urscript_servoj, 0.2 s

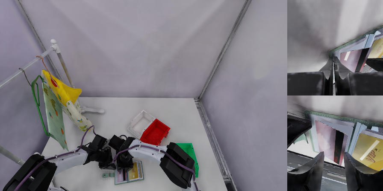R joints 59 116 82 -47 -9 48, 154 53 40, -6 22 -97, 19 -96 -22, 32. L joints -26 87 32 -16 25 -39, 179 112 14, 8 -52 -85, 14 -84 53, 0. Camera -59 -36 893, 68 -3 -73, -1 -100 3
servoj([1.0226, 2.0235, 1.4260, -0.8203, -0.1547, 0.8400]) # right
rq_move(158) # right
servoj([-0.4530, 1.5174, 0.5666, -0.2770, 0.4400, -0.6877]) # left
rq_move(255) # left

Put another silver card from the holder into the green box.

servoj([0.9737, 1.9442, 1.2643, -0.6170, -0.2725, 0.8206]) # right
rq_move(177) # right
servoj([-0.4568, 1.5244, 0.5652, -0.2769, 0.4397, -0.6862]) # left
